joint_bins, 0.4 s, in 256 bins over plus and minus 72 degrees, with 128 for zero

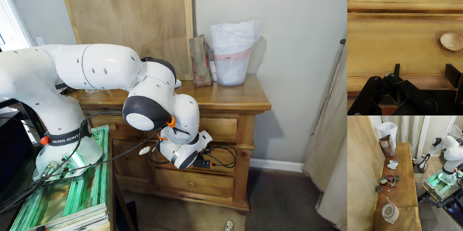R joints -34 92 23 -98 -59 199 -33, 534 135 -330, 34 53 -78, -84 55 1, 76. Camera 208 -583 347, 24 85 -46, 94 -32 -11

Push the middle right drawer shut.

109 116 127 110 115 127 128 255
